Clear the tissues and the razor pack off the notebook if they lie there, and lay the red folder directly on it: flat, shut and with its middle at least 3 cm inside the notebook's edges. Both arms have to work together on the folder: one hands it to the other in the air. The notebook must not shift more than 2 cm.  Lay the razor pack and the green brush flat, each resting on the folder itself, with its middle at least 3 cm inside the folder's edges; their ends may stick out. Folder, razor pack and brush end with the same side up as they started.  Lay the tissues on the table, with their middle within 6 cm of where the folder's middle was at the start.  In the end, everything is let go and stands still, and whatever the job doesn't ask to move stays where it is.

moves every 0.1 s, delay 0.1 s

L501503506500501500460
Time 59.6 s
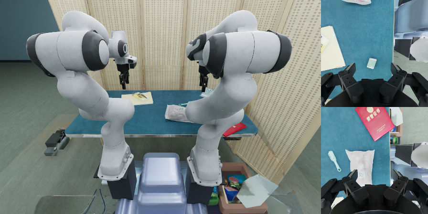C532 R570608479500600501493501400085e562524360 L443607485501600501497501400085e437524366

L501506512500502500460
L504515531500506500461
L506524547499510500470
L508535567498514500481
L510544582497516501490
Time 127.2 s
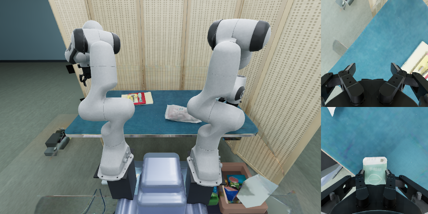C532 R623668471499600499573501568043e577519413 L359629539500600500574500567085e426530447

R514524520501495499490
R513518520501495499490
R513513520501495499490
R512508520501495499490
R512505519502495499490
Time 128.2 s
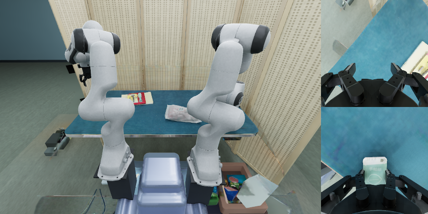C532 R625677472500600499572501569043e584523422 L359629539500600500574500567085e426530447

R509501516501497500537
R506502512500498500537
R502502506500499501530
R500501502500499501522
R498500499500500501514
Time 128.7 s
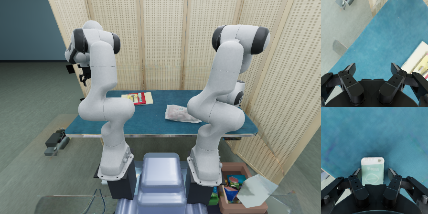C532 R627678477501600500570500571070e586524424 L359629539500600500574500567085e426530447

R498498498500501501505
R499498498
R499497497
R499497497
R498497498
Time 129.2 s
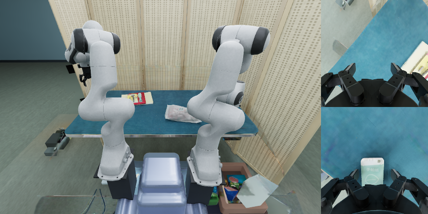C532 R627678477500600500570500571079e586524425 L359629539500600500574500567085e426530447

R498497498
R498497499
R499497499
R499497499
R499498499
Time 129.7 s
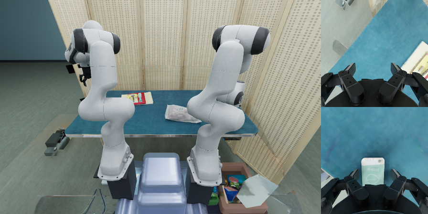C532 R627678477500600500570500571079e586524425 L359629539500600500574500567085e426530447

R499493499
R499487498
R499470499
R499454499
R500441499
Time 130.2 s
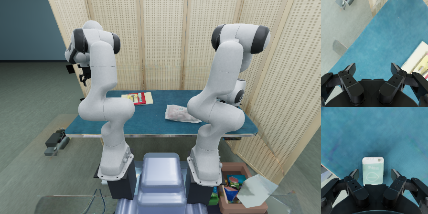C532 R627674477499600499570501571079e583522421 L359629539500600500574500567085e426530447

R500434498
R500445497
R500458496
R500478495
R501493495
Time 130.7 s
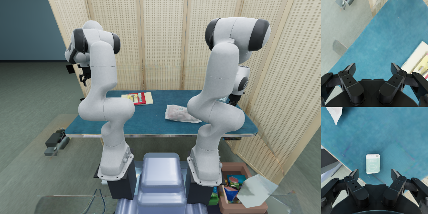C532 R627653478499600501570500571079e573517406 L359629539500600500574500567085e426530447

R501502495
R502505496
R503504497
R503503498
R504503498
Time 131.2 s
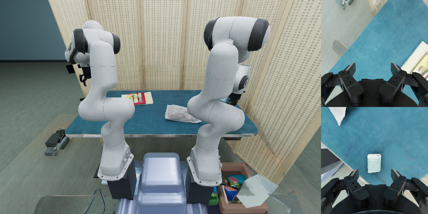C532 R626652477499600501570500571079e571516404 L359629539500600500574500567085e426530447

R504503499
R503503499
R502502501
R501502502
R501502502
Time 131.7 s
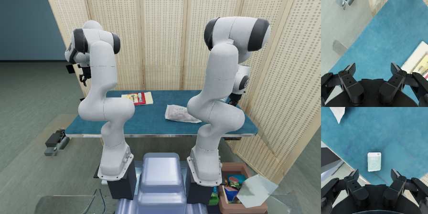C532 R627652476499600500570501571079e571516404 L359629539500600500574500567085e426530447

R501501503
R501501503
R501500503
R501500503
R500500502
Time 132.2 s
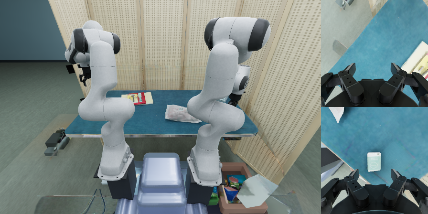C532 R627653476500600500570500571079e571516404 L359629539500600500574500567085e426530447

hold
hold
hold
hold
hold
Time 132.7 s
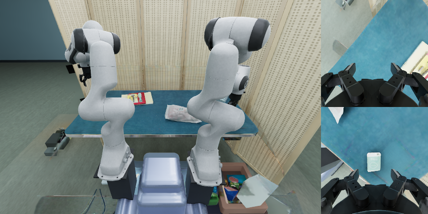C532 R627653476500600500570500571079e571516404 L359629539500600500574500567085e426530447

hold
hold
hold
hold
hold
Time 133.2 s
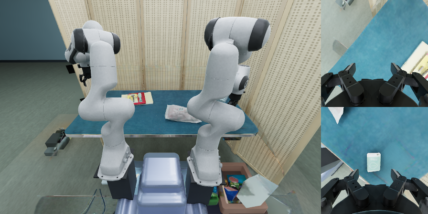C532 R627653477500600500570500571079e571516405 L359629539500600500574500567085e426530447

hold
hold
hold
hold
hold
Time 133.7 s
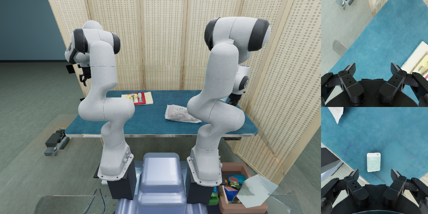C532 R627653476500600500570500571079e571516405 L359629539500600500574500567085e426530447

done
